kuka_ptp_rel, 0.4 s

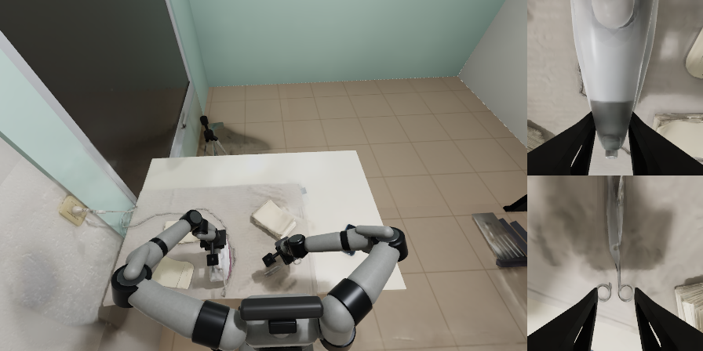R joints -81 44 -98 -131 4 48 -51, 274 -56 65, -2 0 -100, 88 47 -1, 38. L joints -94 66 -99 -103 -35 -50 -43, 313 241 118, -2 0 -100, -8 100 0, 32. Camera -100 25 1129, 62 0 -79, -3 -100 -3

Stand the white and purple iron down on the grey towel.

R: GRIP(38.8)
L: PTP_REL {A1 2.30, A2 0.45, A3 -0.07, A4 1.46, A5 -4.29, A6 0.01, A7 3.58}
L: GRIP(18.4)
